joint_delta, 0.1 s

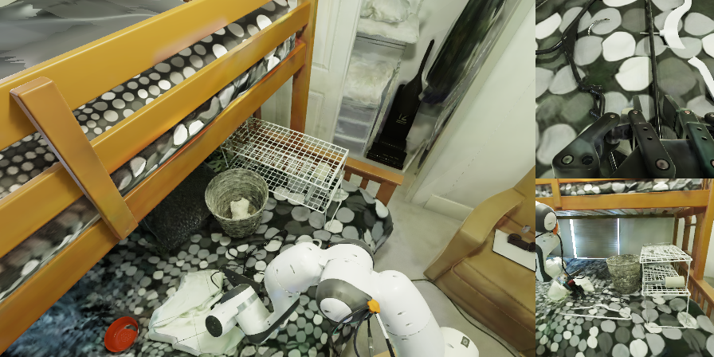R joints 28 46 25 -109 -76 114 -34, 469 342 35, 51 -50 -70, -68 -73 3, 30. Camera 21 418 1213, 65 -19 -74, -28 -96 0

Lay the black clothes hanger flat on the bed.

R497443524475537477474502
